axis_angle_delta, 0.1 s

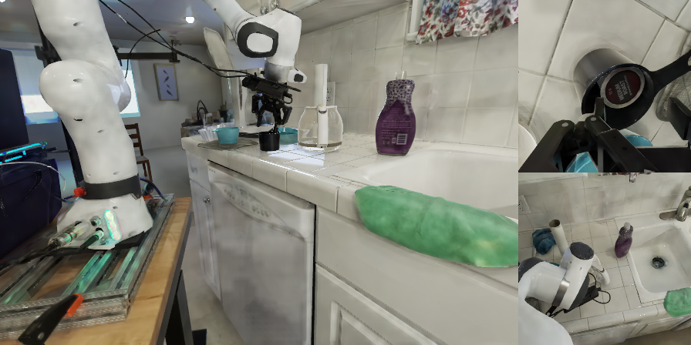R 419 249 275, -14 36 -92, -75 57 34, 58. Camera 271 -621 375, 12 95 -28, 99 -14 -4

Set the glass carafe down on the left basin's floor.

position: 0.9 -1.8 5.1; rotation: -0.15 -0.69 0.71 2.8; gripper: 5.7
